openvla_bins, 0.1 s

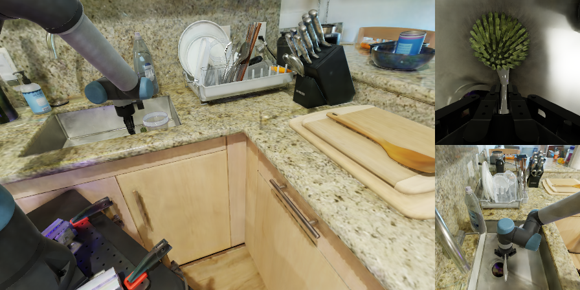R -388 -46 992, 6 84 54, 36 48 -80, 7. Camera 509, -6 -84 -54

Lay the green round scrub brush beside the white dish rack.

128 125 126 128 128 128 0
